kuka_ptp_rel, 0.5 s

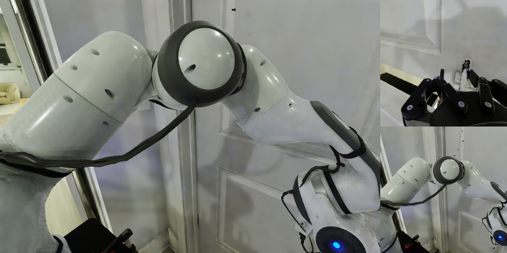R joints -22 50 -24 -99 137 135 -55, 620 -487 258, 87 -21 -44, 45 -2 89, 59. Camera 9 -319 738, 75 53 -40, 57 -82 -3

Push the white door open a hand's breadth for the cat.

PTP_REL {A1 -0.52, A2 -10.87, A3 -2.32, A4 -14.00, A5 -3.63, A6 -3.76, A7 -2.95}
GRIP(88.3)
